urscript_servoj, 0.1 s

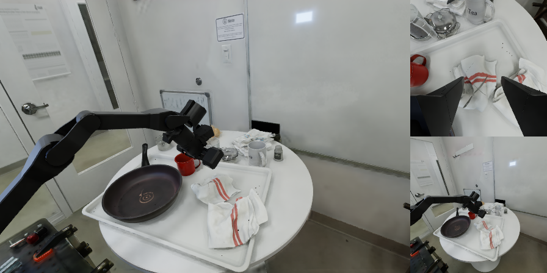R joints -14 147 128 -39 0 0, 602 -147 167, 51 -13 -85, -24 -97 1, 55. Camera 134 -527 554, 70 57 -43, 57 -81 -14
servoj([-0.2381, 2.5618, 2.2279, -0.6768, 0.0049, -0.0007])
rq_move(92)

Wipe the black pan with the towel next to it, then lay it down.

halt
